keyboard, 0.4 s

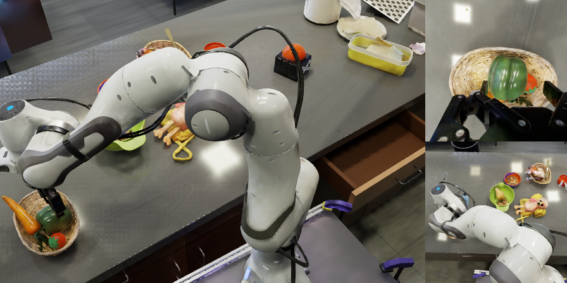R -426 1009 708, 2 100 -3, 66 -4 -75, 88. Camera 1118, 0 73 68, 100 0 0

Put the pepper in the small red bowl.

> f25 x1
